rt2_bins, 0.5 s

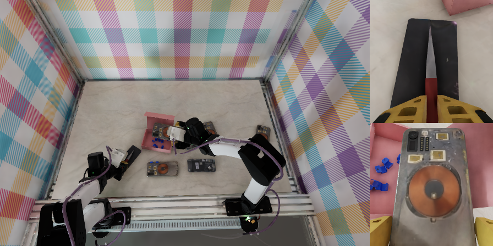R 341 -4 90, 52 62 -59, 85 -26 47, 72. L 235 253 18, 58 -38 -72, -54 -84 1, 9. Camera -123 7 965, 51 -6 -86, -8 -100 2

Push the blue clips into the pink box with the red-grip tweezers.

0 128 128 128 128 128 128 106 128 129 128 129 129 128 168
